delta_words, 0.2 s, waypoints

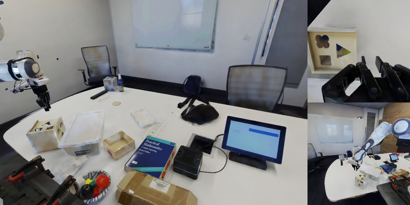R -676 451 830, -1 100 1, -26 -1 97, 29. Camera 647, -1 46 89, 100 3 0

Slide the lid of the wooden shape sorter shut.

R right 6 up 46 near 22 tipnear 1 open 42
